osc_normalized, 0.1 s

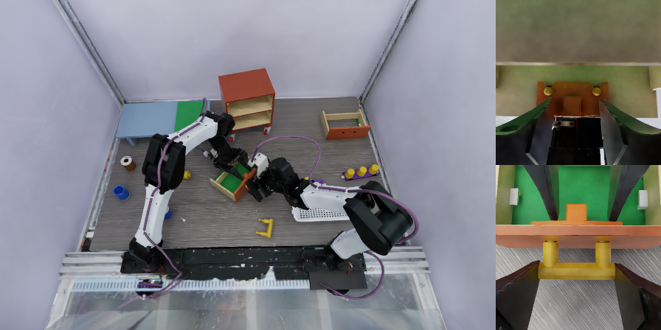R 265 -48 62, 50 65 -57, 79 -61 0, 68. L 306 -3 70, -36 -43 -83, 78 -63 -1, 45. Camera -164 -24 929, 51 0 -86, -1 -100 -1

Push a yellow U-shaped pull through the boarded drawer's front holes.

[-0.004, 0.000, 0.002, 0.005, -0.001, 0.001, 0.41, 0.006, 0.001, 0.014, 0.000, 0.000, 0.000, 0.00]
